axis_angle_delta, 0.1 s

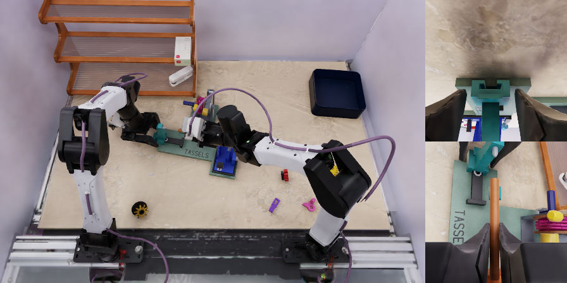R 338 56 126, 38 81 -44, 88 -17 45, 10. L 379 200 28, -5 -23 -97, 98 -21 0, 58. Camera -154 12 966, 48 -1 -88, 0 -100 1

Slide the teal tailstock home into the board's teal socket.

right position: 0.0 0.0 0.0; rotation: 0.71 -0.23 0.66 0.1; gripper: 0.0
left position: 0.4 1.7 0.3; rotation: 0.06 0.72 -0.69 0.4; gripper: 5.8
